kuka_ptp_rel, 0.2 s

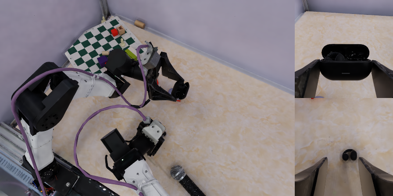R joints 67 123 81 -25 68 66, 303 38 60, 90 -24 -37, -25 -97 2, 43. L joints -13 120 67 74 69 -20, 429 43 207, 12 -99 12, -99 -12 2, 69. Camera 142 -5 753, 35 19 -92, 49 -87 1

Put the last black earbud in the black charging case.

R: PTP_REL {A1 0.15, A2 0.69, A3 -0.77, A4 1.97, A5 0.40, A6 -0.23}
R: GRIP(42.7)
L: GRIP(27.6)
